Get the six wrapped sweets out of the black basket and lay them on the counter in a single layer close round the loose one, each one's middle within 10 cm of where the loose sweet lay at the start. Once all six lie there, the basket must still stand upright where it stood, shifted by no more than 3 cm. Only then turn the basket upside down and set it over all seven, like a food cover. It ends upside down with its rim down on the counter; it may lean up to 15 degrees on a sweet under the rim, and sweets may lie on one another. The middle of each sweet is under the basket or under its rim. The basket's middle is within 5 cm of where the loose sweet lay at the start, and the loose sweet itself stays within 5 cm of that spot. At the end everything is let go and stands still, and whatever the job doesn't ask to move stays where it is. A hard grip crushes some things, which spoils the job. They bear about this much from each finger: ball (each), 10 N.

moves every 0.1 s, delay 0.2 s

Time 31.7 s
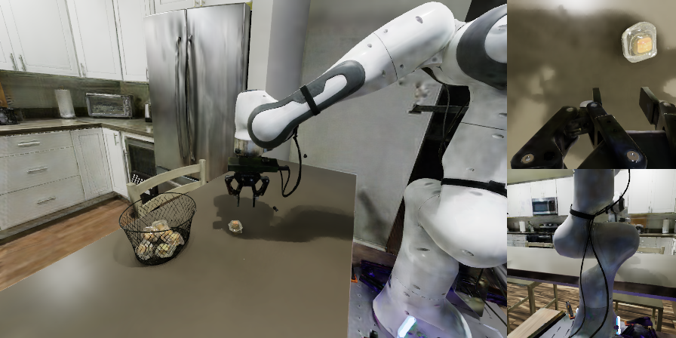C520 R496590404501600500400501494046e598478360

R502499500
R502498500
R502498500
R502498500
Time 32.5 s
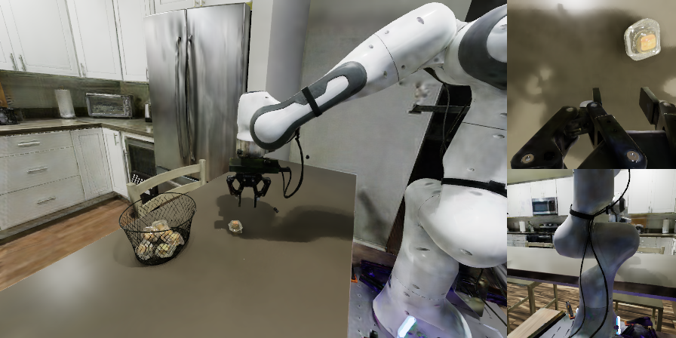C520 R497591405500600501400500496046e598478359

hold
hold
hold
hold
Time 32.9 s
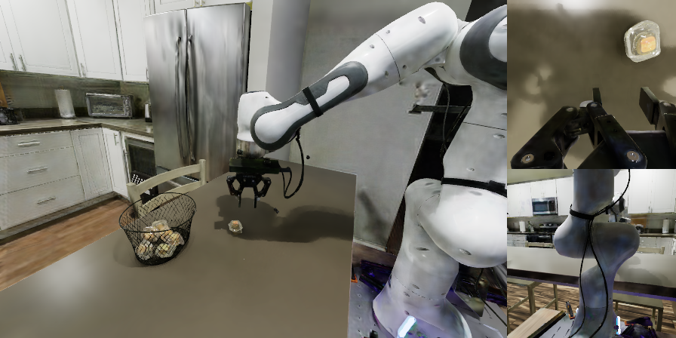C520 R497591404500600501400500496046e599478359

R492488496499494500516
R485476493499487500516
R473470487499481500514
R466467483499477499500
R468474482498478498500
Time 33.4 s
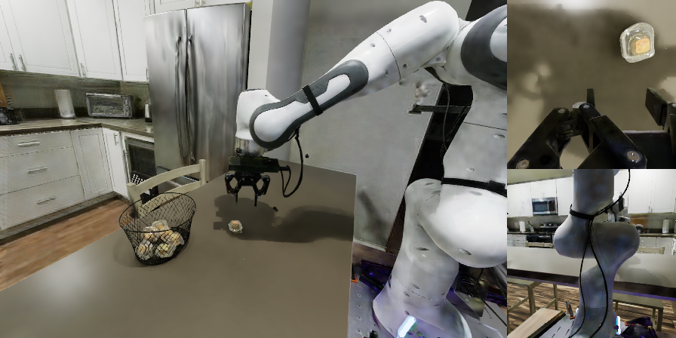C520 R495588404499600501400499491060e599478359

R465479481498478498500
R461483481498477497500
R463487484498479497500
R459487483498478496500
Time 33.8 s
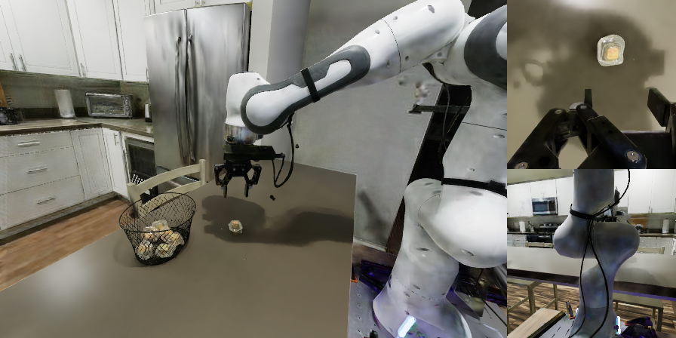C520 R487579398497600502404498472062e597478358

R457487482498477496500
R460488483498478496500
R457490482498477496500
R455492481498476496500
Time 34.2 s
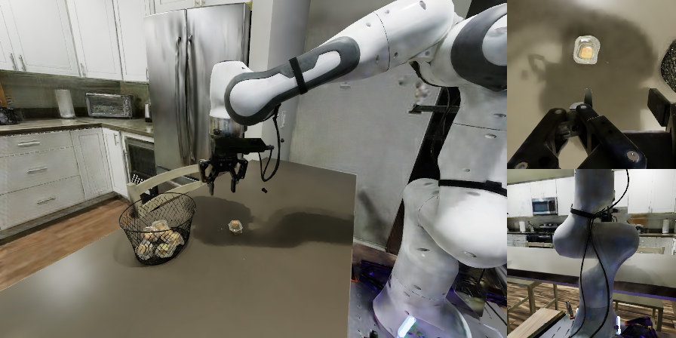C520 R477575393497600502411498454062e591480359

R459494483498479496500
R456498482499478497500
R454500481499477497500
R458502482499478497500
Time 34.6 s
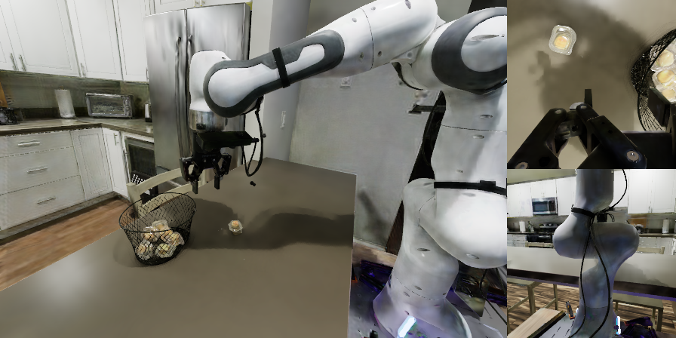C520 R466571388497600501422499438062e583482359

R457503482499479496500
R459504483499480496500
R462503485499481496500
R466504487499483497500
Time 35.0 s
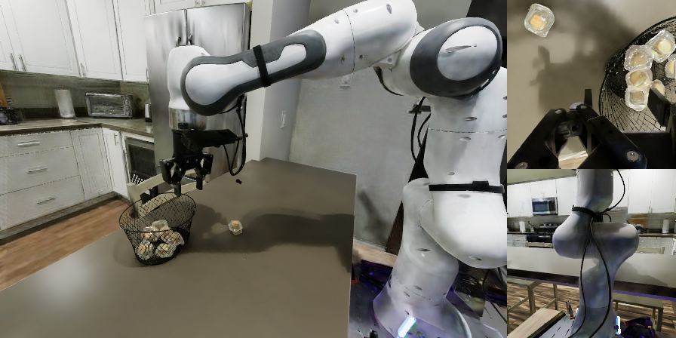C520 R455571382497600501435499424062e574485360

R475503492500488497500
R479504493500490497500
R483504494500491497500
R484504494500492497500
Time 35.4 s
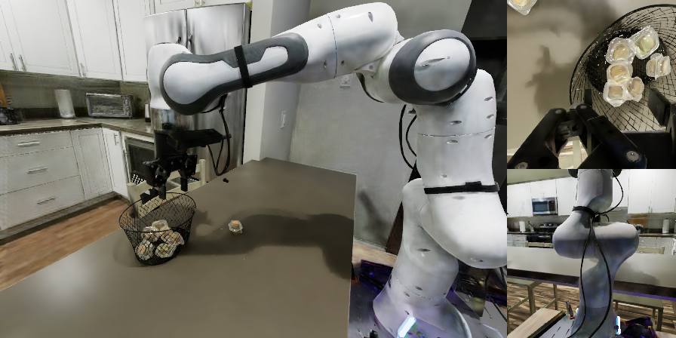C520 R447571379497600500444498417062e567489361

R485505494500492497500
R486505494500493497500
R487505494501493497500
R487505494501493497500
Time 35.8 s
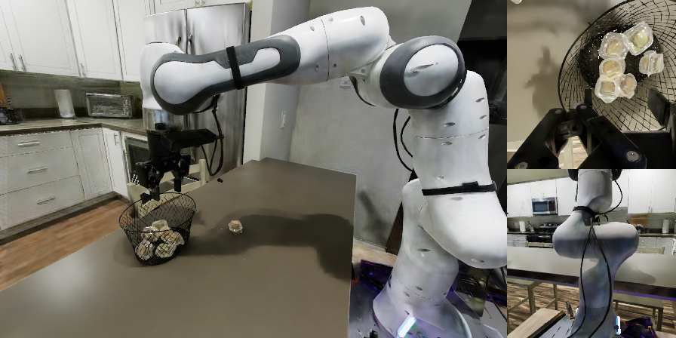C520 R443571377497600499448498414062e564491361

R489505495501493497500
R492505497501494496500
R494504499501495496500
R496504500501496497500
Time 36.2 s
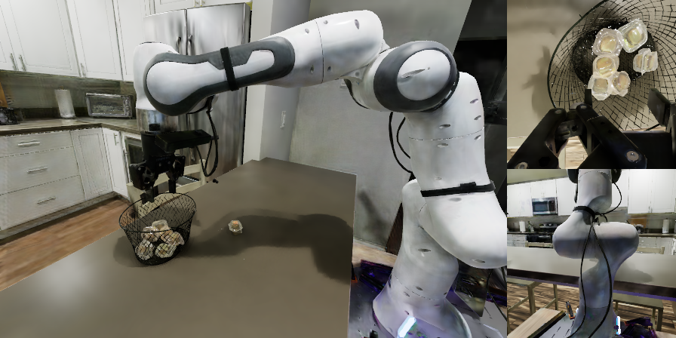C520 R441572376497600499451498413062e562493361

R497503500501496497500
R498503500501496497500
R497503500501497498500
R497503501501498498500
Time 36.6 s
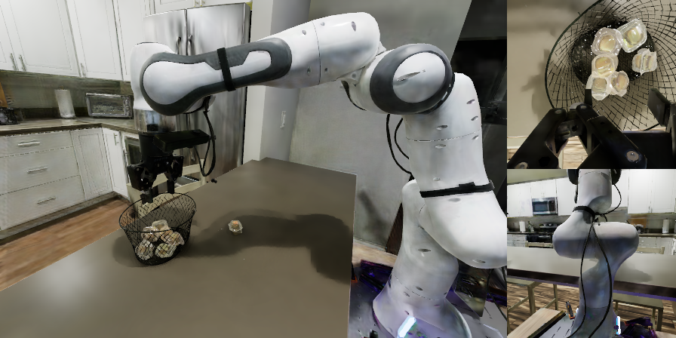C520 R440572375498600499452498412062e560494361

R498502502
R500501503
R500499503
R501499502
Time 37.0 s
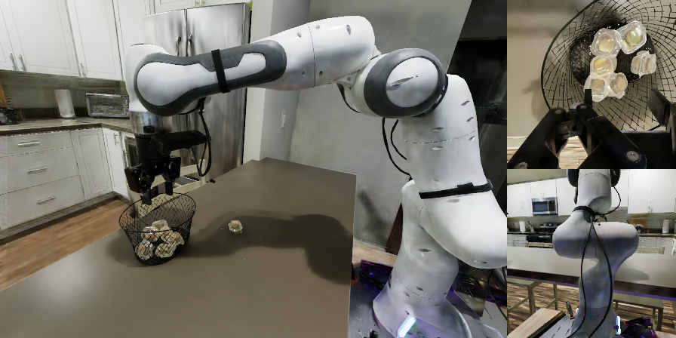C520 R439573375500600499454499411062e558496361

R502499501
R502499500
R502500500
R502500500
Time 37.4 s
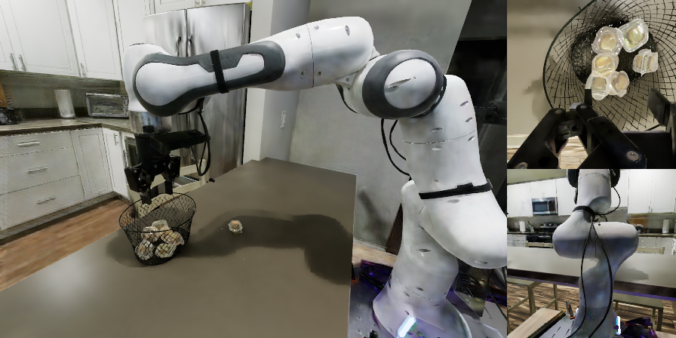C520 R439573375500600500455500411062e558496361

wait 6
R499498491499508501487
R496496482497516502487
R494496476495524502489
R492495473493528502500
R492496477492530503500
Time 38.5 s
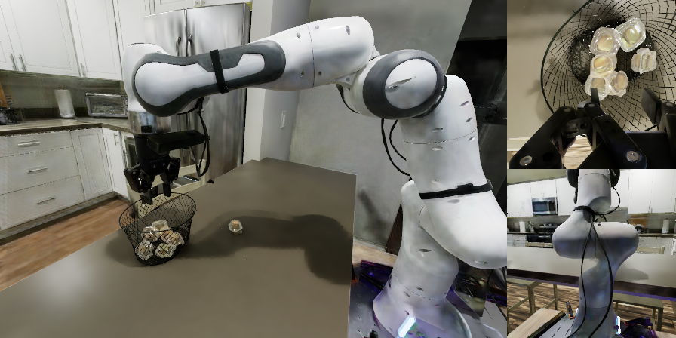C520 R439573375500600500451500413050e558496360

R492497483492531503500
R493498490492531503500
R495499494491531502500
R498499498491531502500
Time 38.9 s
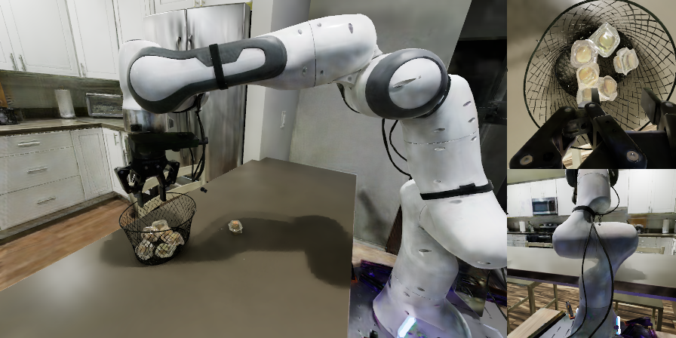C520 R438572369499600495430496429049e558496359

R499500501490531502500
R501500503490531501500
R502500505490531501500
R502500504490532500500
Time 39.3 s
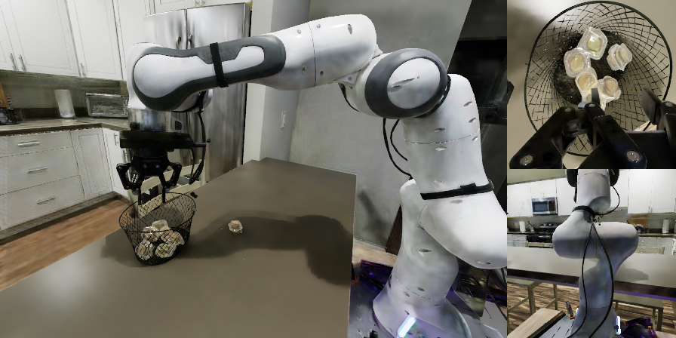C520 R437572369497599489411492455049e558495360

R501500503490532500500
R500501500489532500500
R499502497489531500500
R497504494489531499500
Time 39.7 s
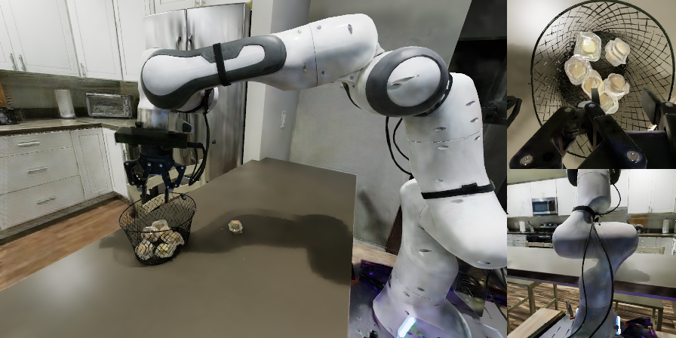C520 R438573372494599484402492482049e560494360

R497505491489531498500
R495507488488531498500
R494509487488531498500
R494512486488531497500
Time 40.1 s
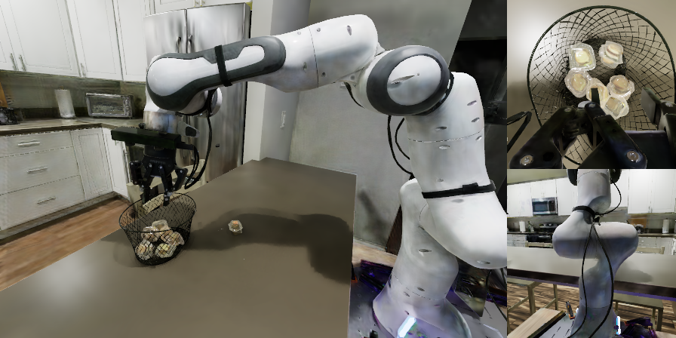C520 R438574371492597478401494510049e561494361

R494514486488531497500
R493517485489530496500
R492518485489528496500
R492515487491523497500
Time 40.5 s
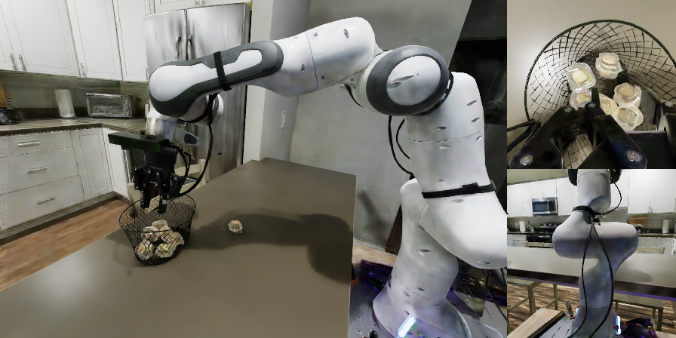C520 R437578368489595471407501537049e561494361

R491514489493519498500
R491513491494516499500
R491512491494514499500
R490511492495512499500
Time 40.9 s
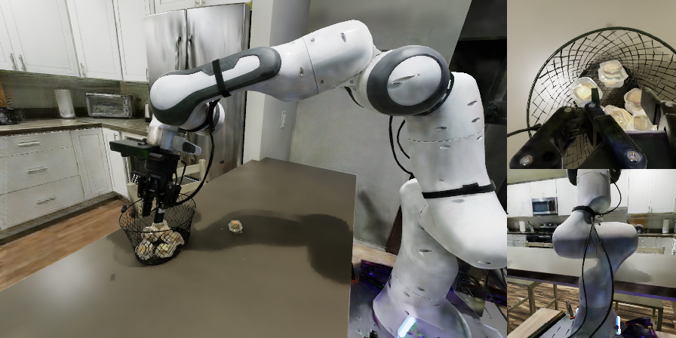C520 R437582366488594468415507553049e560494361

R490511493495512500500
R489511493495511500500
R490510493495510500500
R491507495496508500500
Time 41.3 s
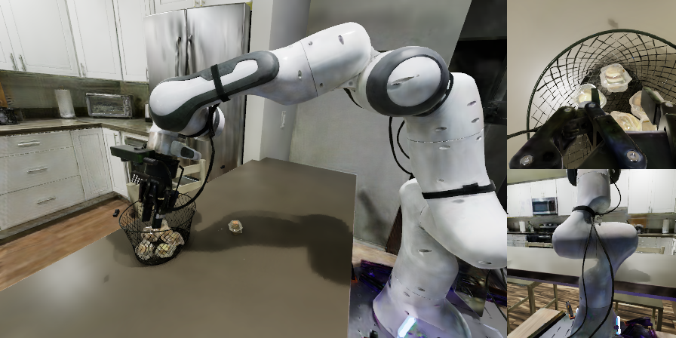C520 R437585364487593466420511560049e560494360

R491504496497507501500
R491502497498506501500
R491502497498506501500
R491502497498505501500
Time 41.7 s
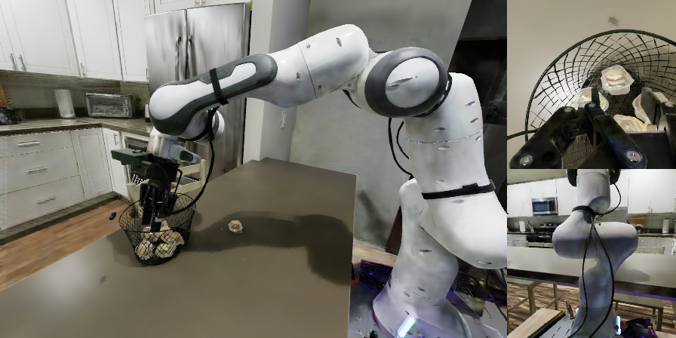C520 R437587363487593465423513563049e559494360

R493502497498504501500
R495502498
R497501500
hold
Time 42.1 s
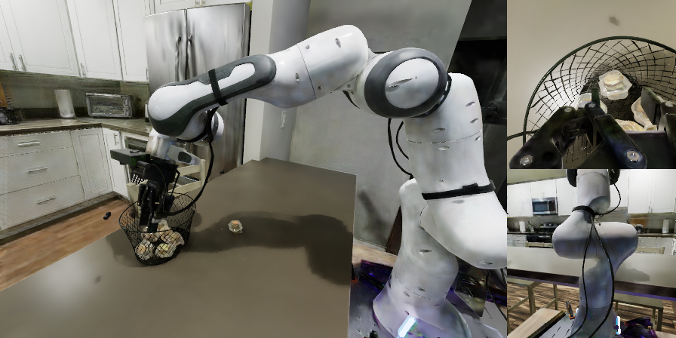C520 R435587362484592464426513566049e559495360

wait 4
R499509497
R498517496
R498519495
R499522495
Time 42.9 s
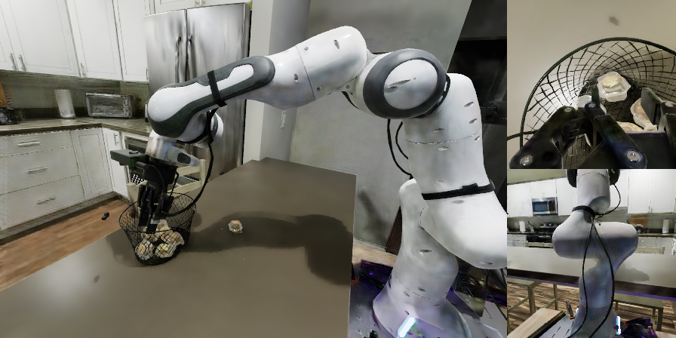C520 R435588362484592464427513567049e558495360

R500520495
R501517496
R501514496
R501511496
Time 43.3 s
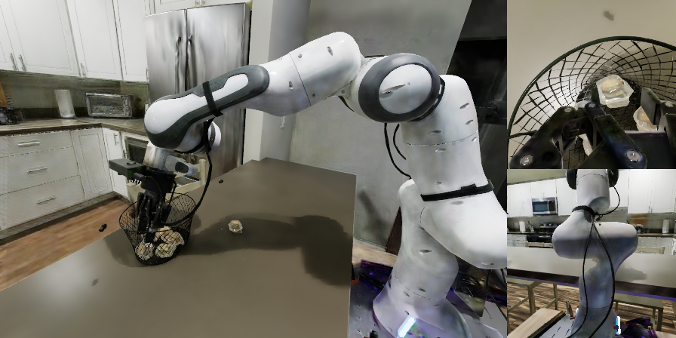C520 R434594361484592464427513567049e557497360

R501510496
R502510496
R502511496
R502509496
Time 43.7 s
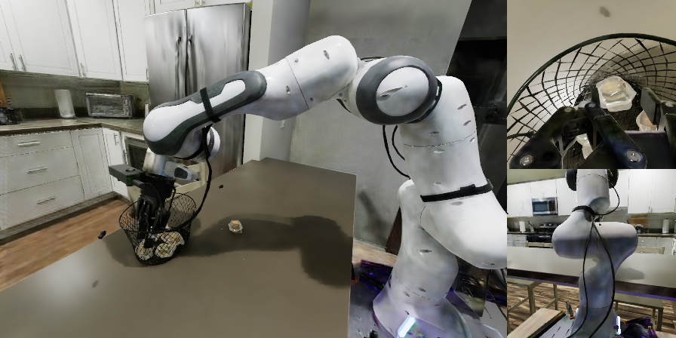C520 R434597360484592465428514568049e555498359

R502507497
R502504497
R502502497
R502501497499498502500
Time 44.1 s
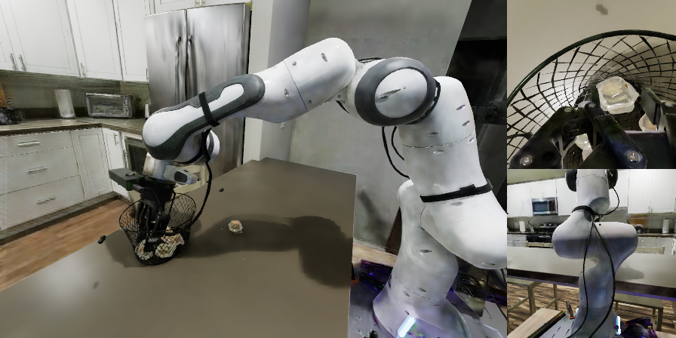C520 R434599360484592465428514568049e555498359

R502501498499497502500
R502501498
R503500499
R502499500
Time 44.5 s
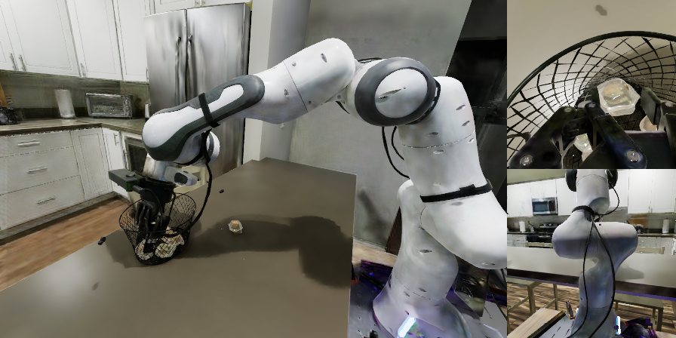C520 R433600359484592464427513567049e555498359

R502498501
R502498502
R501498501
R501498500
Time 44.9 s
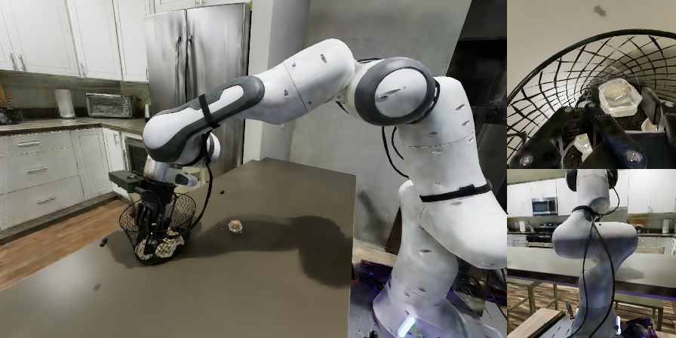C520 R434600359484592464426513566049e555498359

R501498499
R502498499
hold
hold
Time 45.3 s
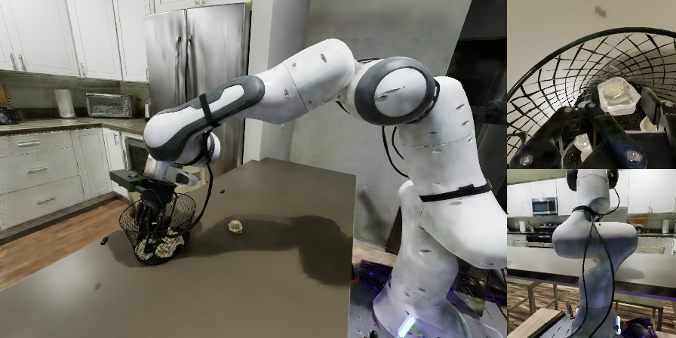C520 R434600359483592464426513566049e555498360

hold
hold
hold
hold
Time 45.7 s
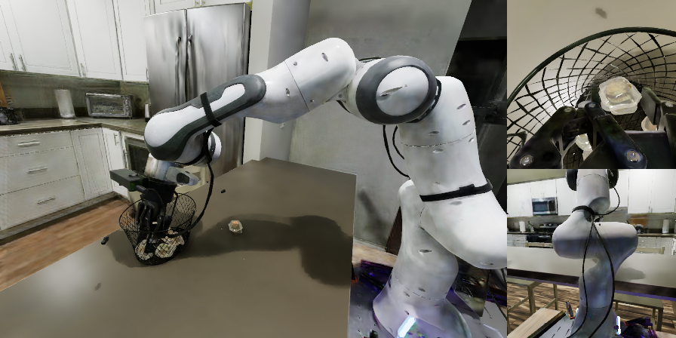C520 R434599359483592463426513566049e555498360

R499500500501501499488
R499500500501501499488
R499500500501501499491
hold
hold
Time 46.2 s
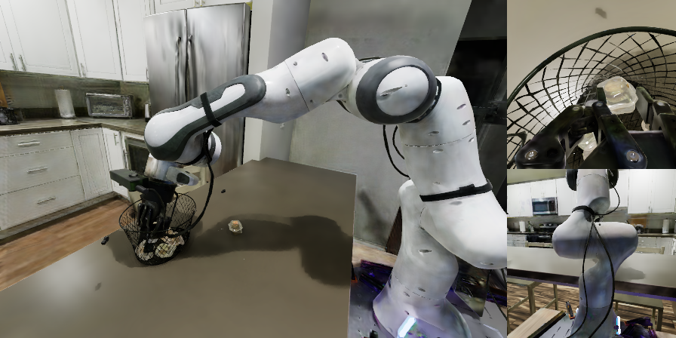C520 R434599359483592463426513566037e555498360

hold
hold
hold
hold
R499501502
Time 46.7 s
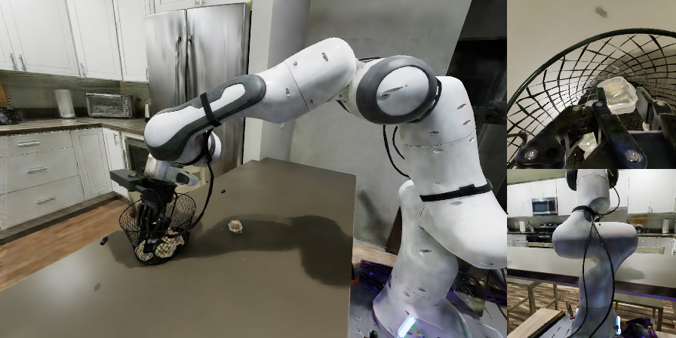C520 R434599359483592463427513567037e555498359

R501491506
R503481509
R509462512500496500500
R515447514500494500500
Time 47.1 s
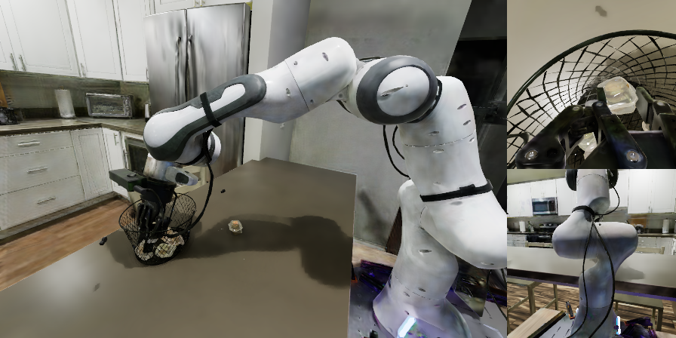C520 R434599359484592464427513567037e555498359

R522435512501487499500
R526429511502481499500
R535438511502476500500
R541449512502473500500
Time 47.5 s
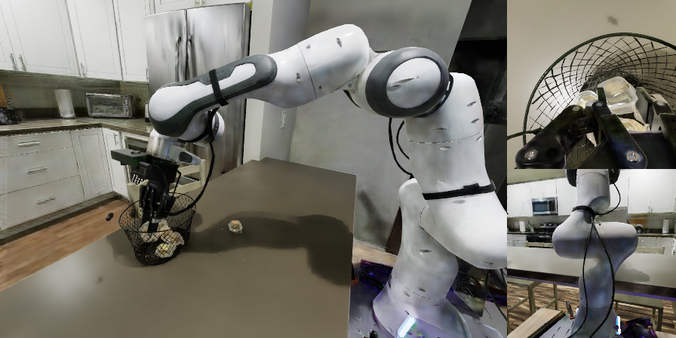C520 R437584363486593465423512563037e560494360

R547470514501474500500
R550486515500475500500
R550497514500477500500
R553503513499478500500
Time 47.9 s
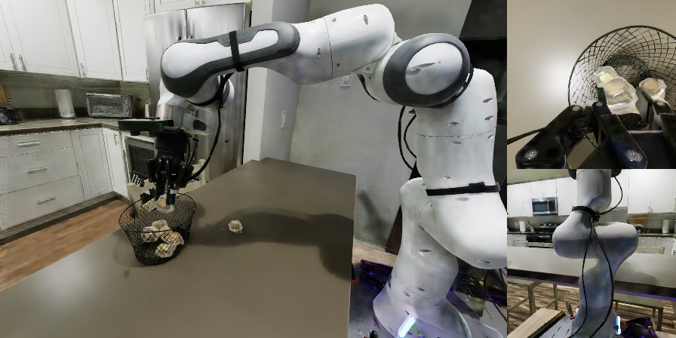C520 R448568366495594466411511545037e567489361

R556504512499478500500
R558502511498478500500
R559501511498478501500
R558500511497479501500
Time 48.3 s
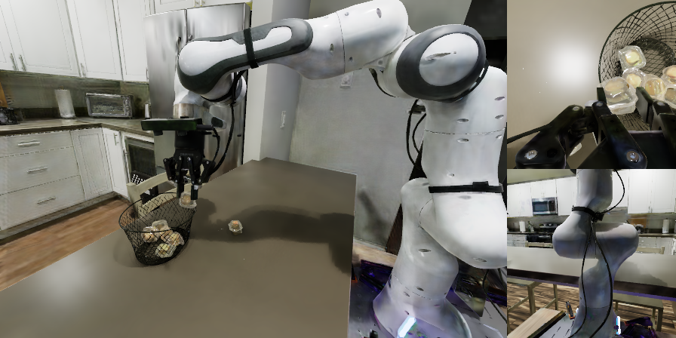C520 R461568371502594467405512528037e574486361

R558501510497479501500
R555510509496477501500
R552519509496475501500
R539519505496479501500
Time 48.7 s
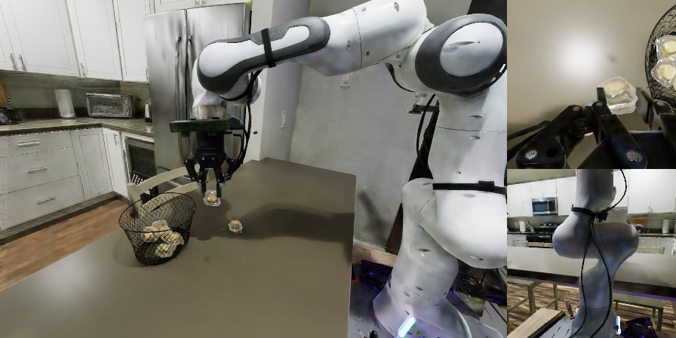C520 R475568375509594467401513510037e581483361

R526527502496481500500
R516529500496483501500
R510531500497484501500
R504531501497486501500
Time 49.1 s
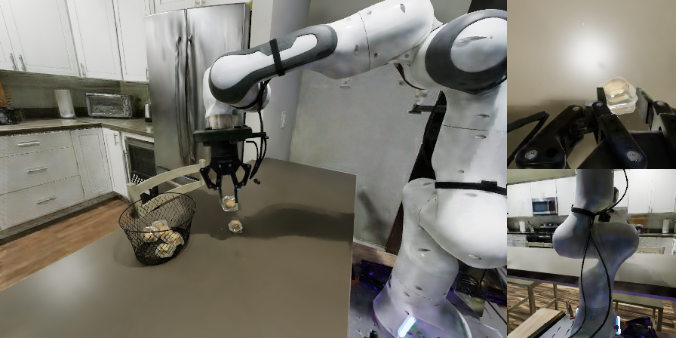C520 R485573377515593467401514493037e585481361

R500527501498489502500
R498523501498490502500
R497520501498491502500
R497517500498492502500
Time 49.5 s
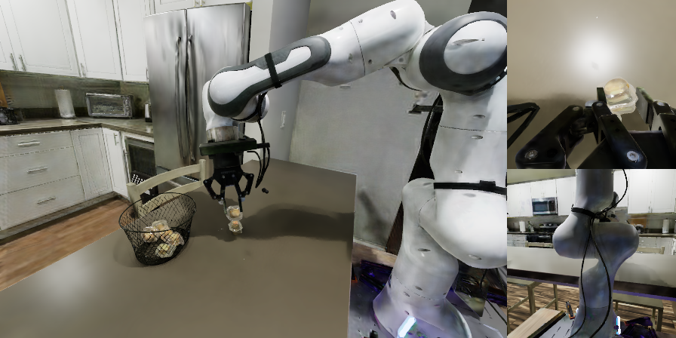C520 R488581377520592467403515482037e583482361

R496517500499493502500
R496516500499493502500
R497516500499493502500
R497516499498493502500
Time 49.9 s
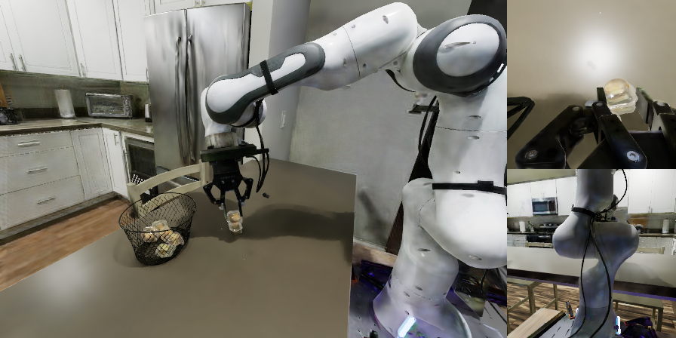C520 R488585377522592467404515478037e581483362

R497513499499494502500
R497510500499495502500
R496508500499495503500
R497506500499496503500
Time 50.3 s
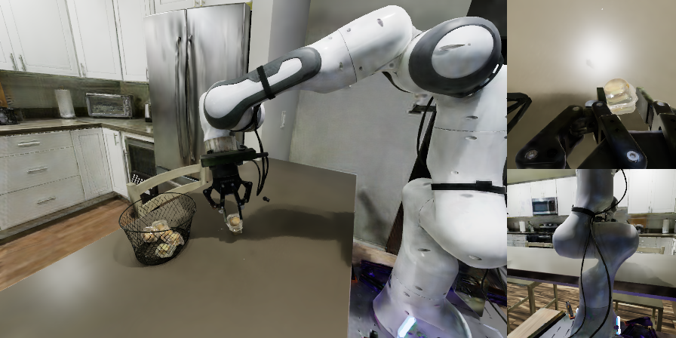C520 R489587377523592467404515475037e579483362

R497506499499496503500
R497506499499496502500
R498505499499497502500
R499504500
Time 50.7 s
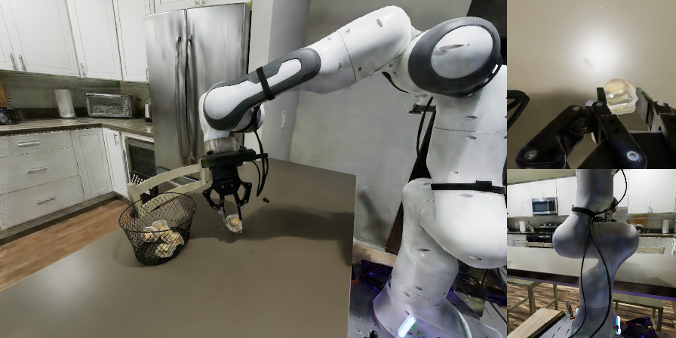C520 R488588377523592468405514474037e579483362

R499502501
hold
hold
hold
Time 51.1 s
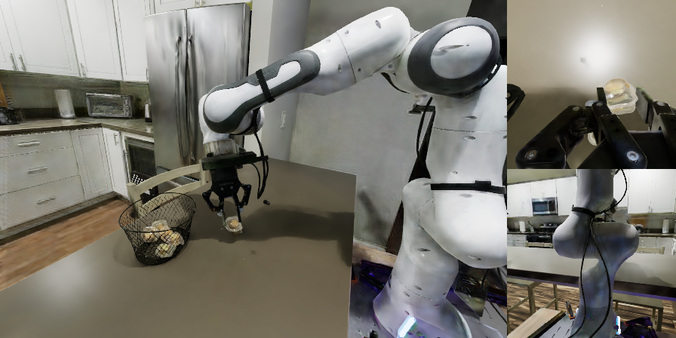C520 R488589377522592468405513471037e579484362

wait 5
R499509499
R499518499
R500526499
R500531498
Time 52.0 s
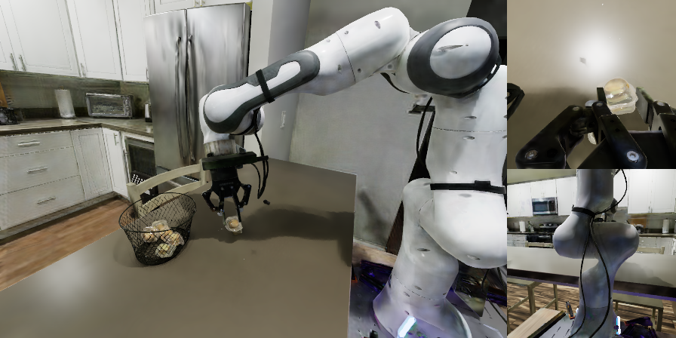C520 R488589377522592468405513471037e579484362

R501527498
R500521497
R500512497
R500505497
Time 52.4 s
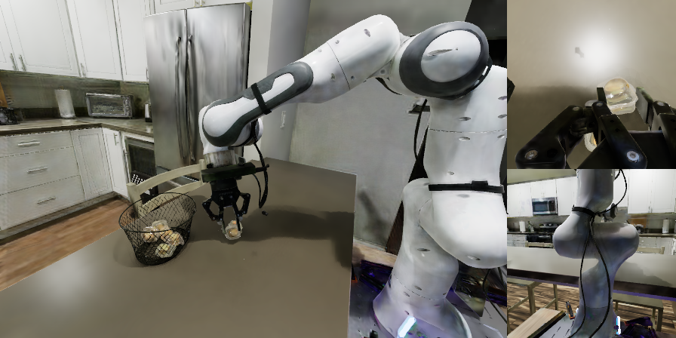C520 R488597378523592468405513472037e576485363

R500501497
R500500497
R501500498499500500513
R501500499499500500513
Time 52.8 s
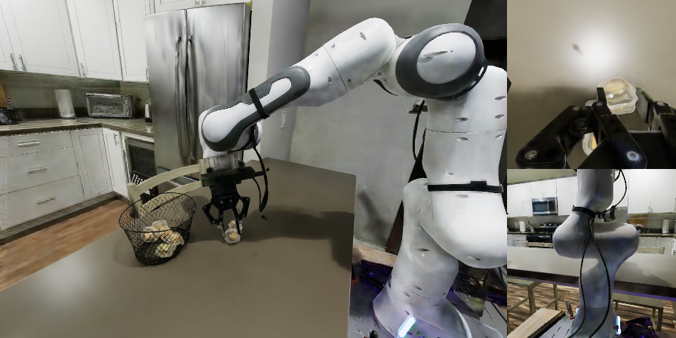C520 R487599378523592468405513472037e575485363

R501500499499500500510
hold
hold
hold
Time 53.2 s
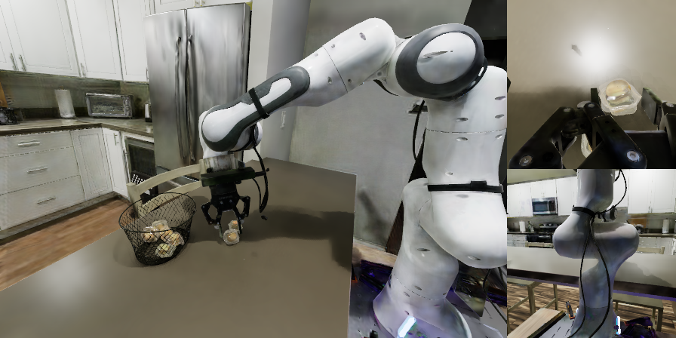C520 R487600377522592467405513471050e575485363

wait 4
R499493503
R498487505
R497473505500493502500
R498460504499486504500
R500449502499479505500
R502444503499475505500
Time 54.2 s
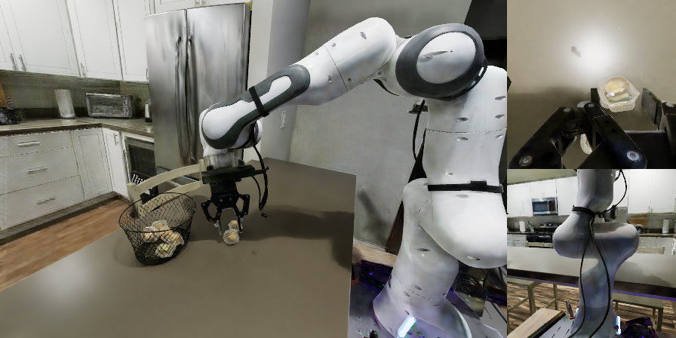C520 R487597378522592467406511469050e575485363

R501445503500473505500
R499449503501472505500
R491460501501471505512
R483469500501470505512
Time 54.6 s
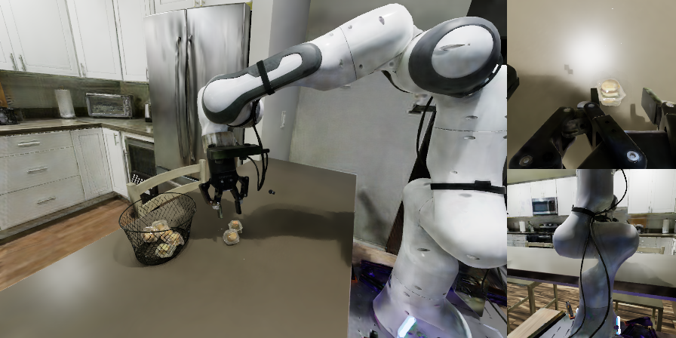C520 R486582378522592468415502448050e579483362

R472480499501470504509
R462489498501470503500
R454497498501470502500
R448502497500470502500
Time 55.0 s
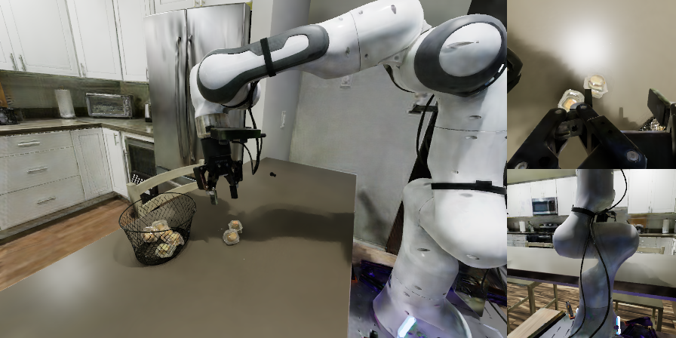C520 R482572376521594473433494426062e579484361

R446504497500470501500
R445504498500470501500
R445504499501470501500
R445504499501470501500
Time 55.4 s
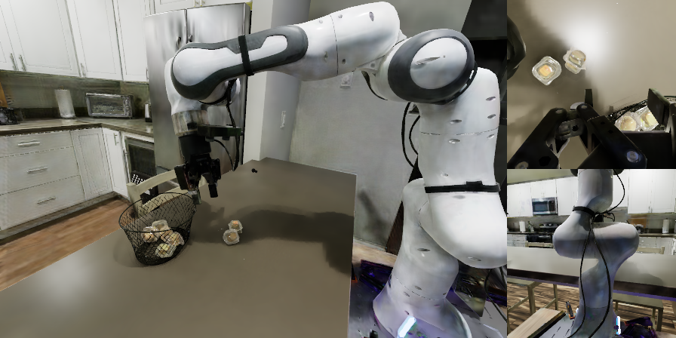C520 R469572373523594476457488411061e568489362

R451509499501470501500
R457515500500471501500
R468525502500473501500
R478529503501476501500
